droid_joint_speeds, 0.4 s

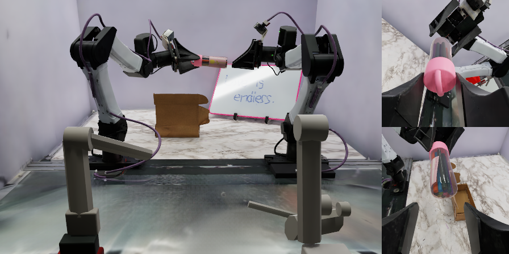R joints 3 55 38 31 -79 12, 220 -126 317, 14 99 5, 99 -14 0, 65. L joints -27 71 40 48 51 -59, 232 25 323, 20 -97 16, -70 -2 71, 43. Camera -1078 50 461, 96 -1 -29, -1 -100 0

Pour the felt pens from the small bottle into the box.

[0.29, 0.17, 0.11, -0.02, 0.16, -0.09, 0.24, 0.00, 0.00, 0.00, 0.00, 0.00, 0.00, 1.00]
